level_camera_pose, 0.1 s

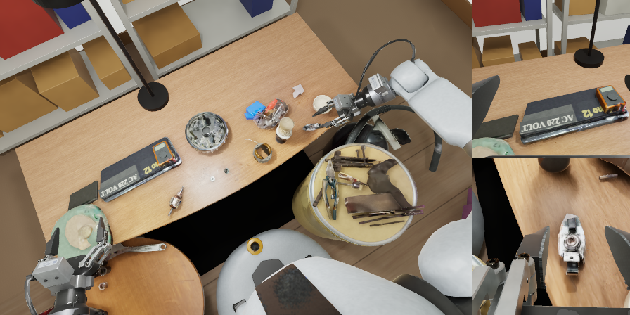R 282 836 386, -72 68 -14, -20 0 98, 47. L -363 589 23, -22 28 93, 97 -1 23, 98. Camera 1049, -1 96 29, 100 1 0
R570709347428568486480500598047 L409647256478528593597499523098

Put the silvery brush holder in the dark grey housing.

R570714346428568487482500598046
